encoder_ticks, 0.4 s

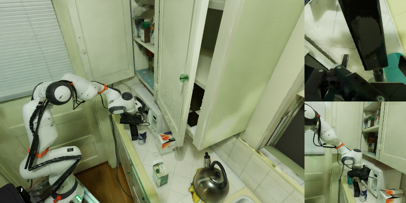R joints 59 22 -55 -128 55 147 -71, 592 54 96, 25 18 -95, -54 84 2, 82. Camera -77 -654 1006, 64 49 -59, 61 -79 1
2720,2303,1417,594,2676,3726,1245,82

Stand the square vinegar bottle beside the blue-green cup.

2754,2400,1383,707,2454,3557,1363,82
